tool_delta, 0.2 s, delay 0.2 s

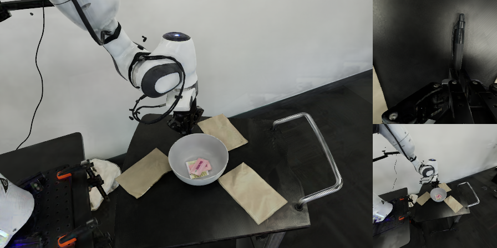R -41 616 600, 0 100 0, 81 0 58, 8. Camera 632, -5 69 72, 100 7 0

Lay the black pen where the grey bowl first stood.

R518515479500500500492
